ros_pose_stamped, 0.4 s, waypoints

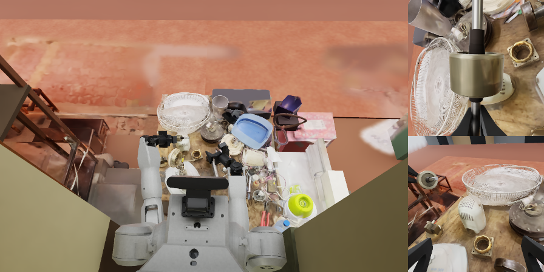R 584 -49 320, 74 60 -29, 57 -80 -20, 89. L 674 204 292, 49 -55 -67, -82 -4 -57, 8. Camera -106 -38 1623, 51 3 -86, 2 -100 -2
right_pose: {position: {x: 0.5839, y: -0.0488, z: 0.3199}, orientation: {x: -0.782, y: -0.187, z: -0.537, w: 0.255}}
right_gripper: {position: 0.0894}
left_pose: {position: {x: 0.6740, y: 0.2038, z: 0.2922}, orientation: {x: -0.599, y: 0.691, z: -0.403, w: 0.008}}
left_gripper: {position: 0.0082}

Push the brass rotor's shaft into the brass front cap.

right_pose: {position: {x: 0.6340, y: 0.0443, z: 0.3313}, orientation: {x: -0.738, y: -0.401, z: -0.454, w: 0.297}}
left_pose: {position: {x: 0.6739, y: 0.2037, z: 0.2923}, orientation: {x: -0.599, y: 0.691, z: -0.403, w: 0.008}}
left_gripper: {position: 0.0000}
